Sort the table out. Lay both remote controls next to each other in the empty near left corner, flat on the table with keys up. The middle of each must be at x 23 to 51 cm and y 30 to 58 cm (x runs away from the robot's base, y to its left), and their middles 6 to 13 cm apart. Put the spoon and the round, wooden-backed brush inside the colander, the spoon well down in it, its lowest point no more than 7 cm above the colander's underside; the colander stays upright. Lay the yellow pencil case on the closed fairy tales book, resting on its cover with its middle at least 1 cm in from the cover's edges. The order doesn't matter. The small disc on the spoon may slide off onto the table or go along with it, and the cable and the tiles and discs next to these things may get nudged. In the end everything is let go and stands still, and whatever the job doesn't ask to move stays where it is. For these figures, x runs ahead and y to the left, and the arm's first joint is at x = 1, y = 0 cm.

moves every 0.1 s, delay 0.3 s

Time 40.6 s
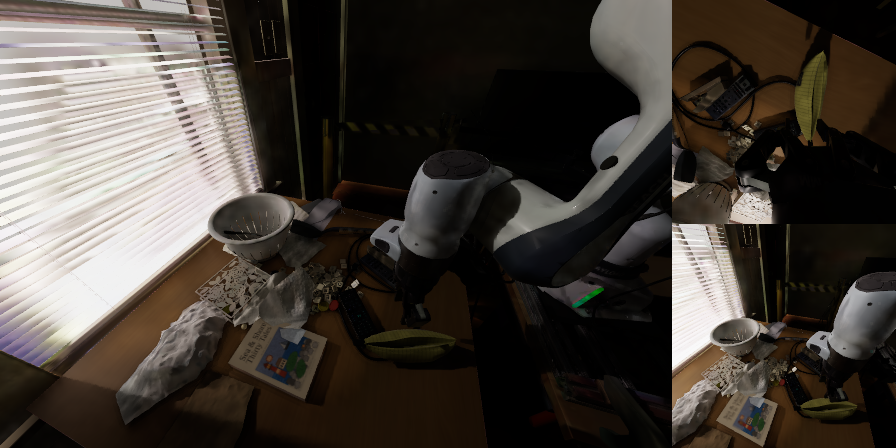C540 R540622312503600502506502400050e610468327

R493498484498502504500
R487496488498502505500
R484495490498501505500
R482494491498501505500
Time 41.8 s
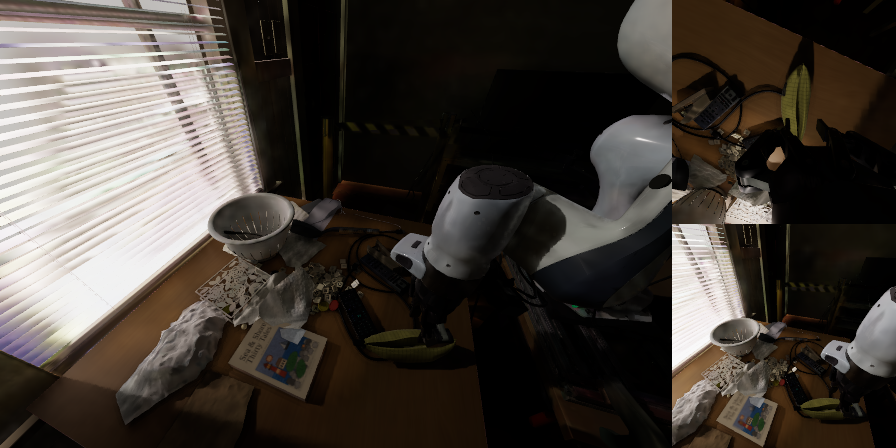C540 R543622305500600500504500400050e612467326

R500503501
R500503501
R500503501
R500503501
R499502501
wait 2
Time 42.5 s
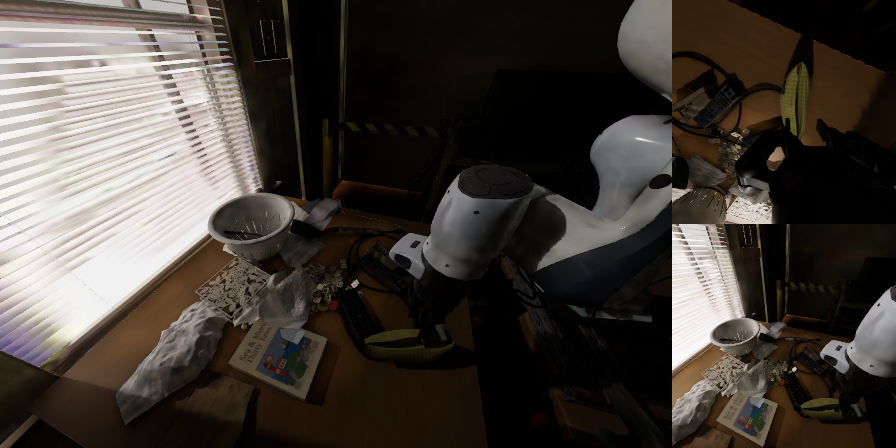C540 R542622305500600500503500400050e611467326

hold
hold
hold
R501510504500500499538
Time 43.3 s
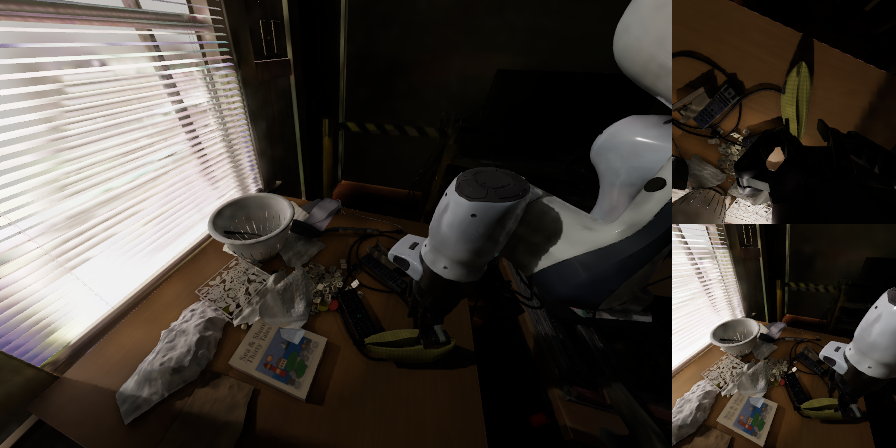C540 R542624306500600501503501400061e609469325

R499538501499498500509
R498533499
R497529499
R497524499
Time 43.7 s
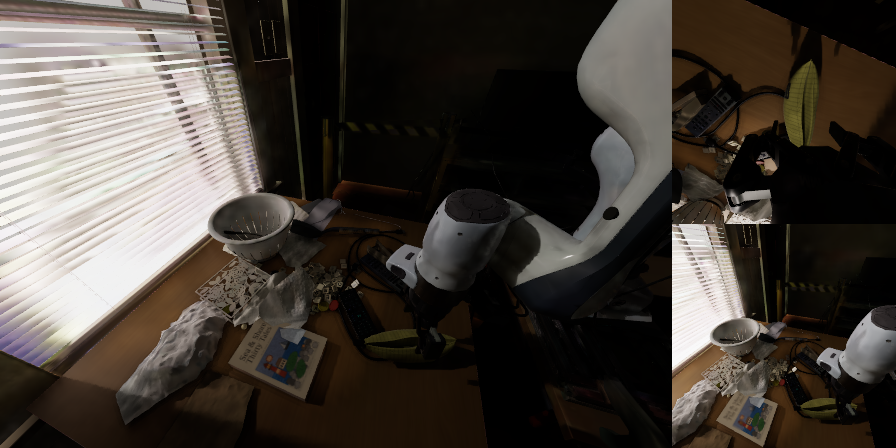C540 R543634308500600501503501400087e601473323

R497520500
R497515500
R497512500
R497507500
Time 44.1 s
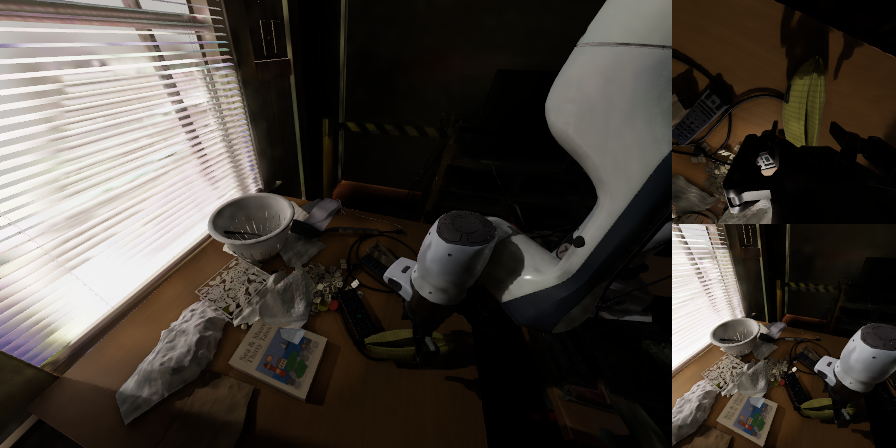C540 R543642307501600501503501400087e595478321

R498504500
R498501501
hold
hold
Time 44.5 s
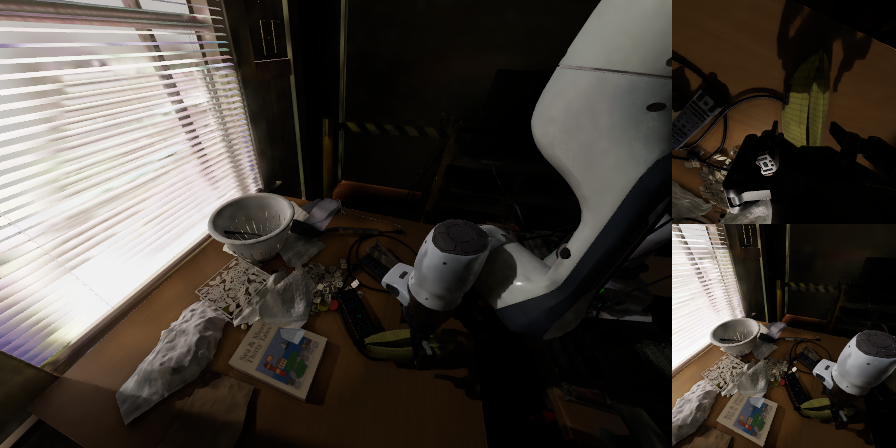C540 R543645307501600501503501400087e592481321

hold
hold
hold
hold
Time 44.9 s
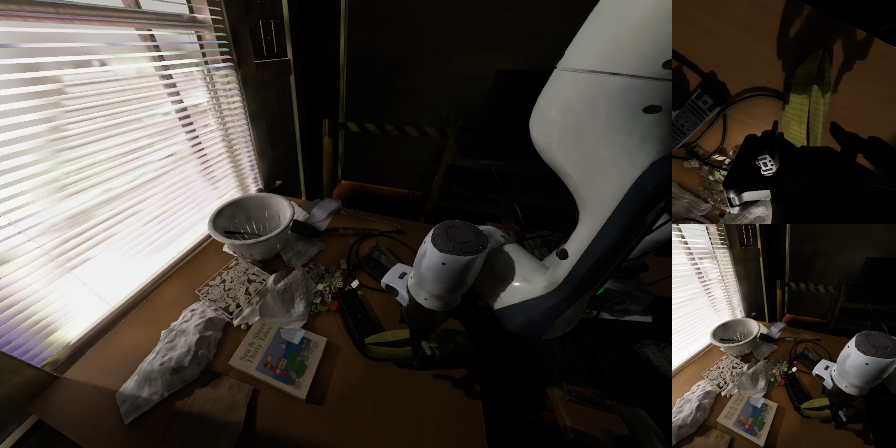C540 R543645308500600500504500400087e592481321

hold
hold
R501500500500500500460
R501500500500500500460
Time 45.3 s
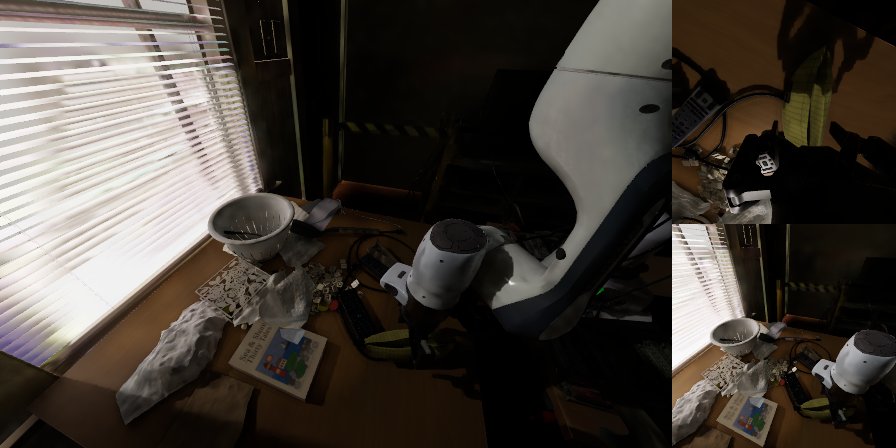C540 R542645308500600500504500400087e592481321

R501500500500500500460
R501500500500500500460
R501500500500500500460
R501500500500500500460
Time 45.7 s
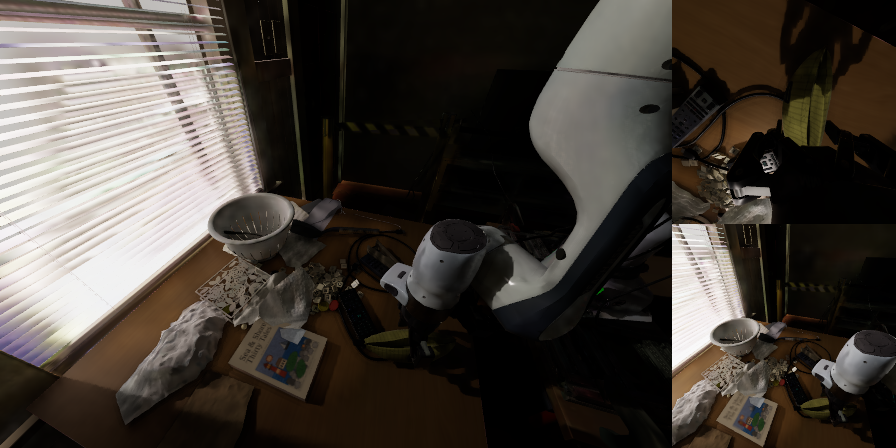C540 R542645307500600500504500400066e591481321

R501500500501500500460
R501500501501500500460
R501500501501500500460
R501500501501500500460
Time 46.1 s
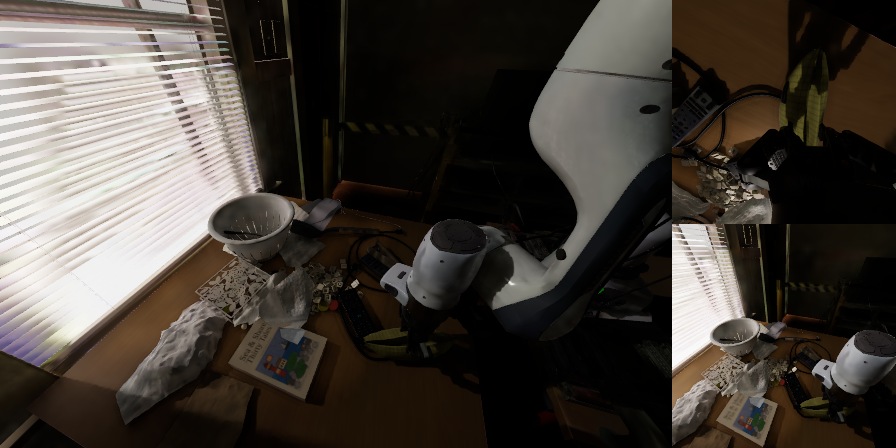C540 R542645307500600500505500400042e591481321

hold
hold
hold
hold
R501486501
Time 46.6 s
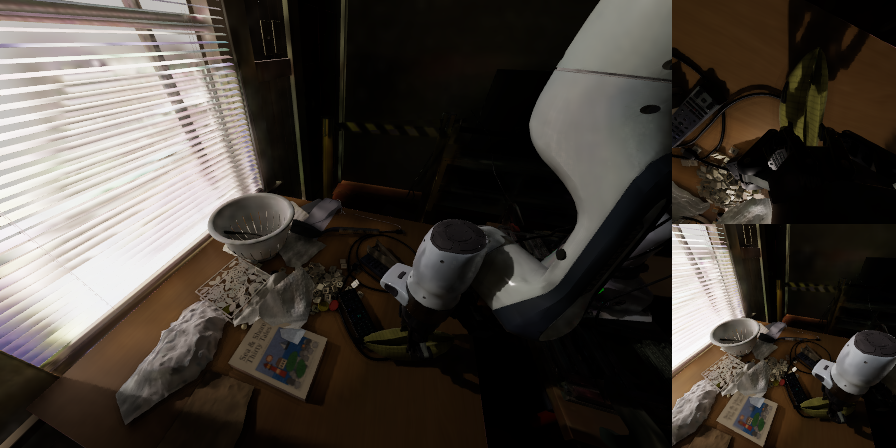C540 R542645307500600500505500400042e592481320

R501473501
R490454499500503499490
R479437498500504499490
R454440494499508499490
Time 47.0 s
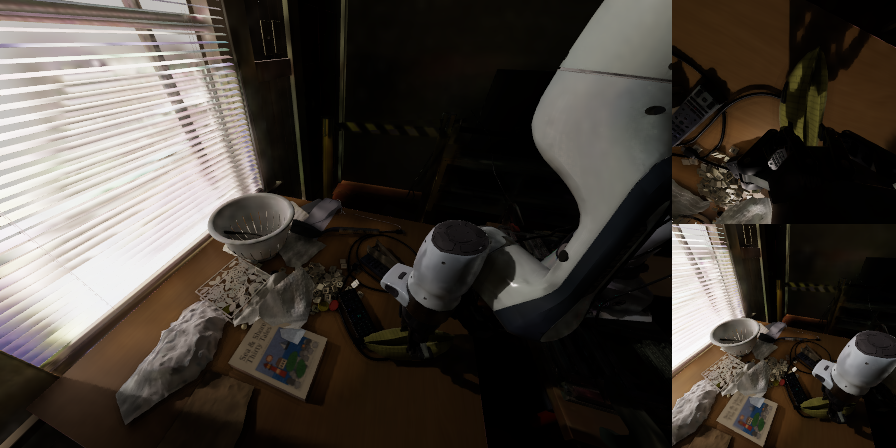C540 R542645308499600500505501400041e593479320

R433451492499511499490
R418469490500513499490
R410485490500514498490
R406497489500514498490
